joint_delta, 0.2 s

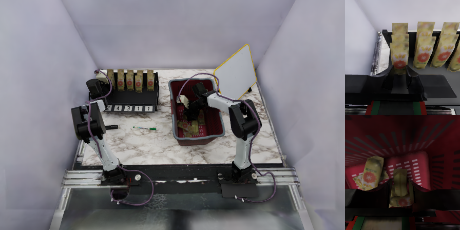R joints 25 115 77 -31 -29 -51, 360 -70 32, 7 58 -81, 99 -14 -2, 48. L joints 17 112 65 28 18 6, 526 417 109, 94 -3 -34, -4 -100 0, 31. Camera -170 39 957, 50 -1 -87, -1 -100 0

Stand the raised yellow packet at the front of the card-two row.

R500510500504497507491 L490506530451497508495
